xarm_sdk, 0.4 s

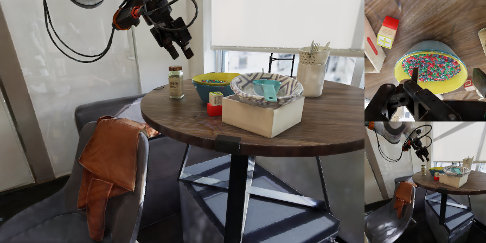R 589 -238 148, 42 -25 -87, 38 92 -8, 75. Camera 70 -618 209, 74 56 -37, 59 -81 -5
arm.set_servo_cartesian([589.4, -237.9, 148.2, -175.0, 29.0, 160.1])
arm.set_gripper_position(717)

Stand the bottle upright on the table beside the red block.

arm.set_servo_cartesian([641.3, -184.2, 151.0, -178.4, 20.0, 171.0])
arm.set_gripper_position(720)
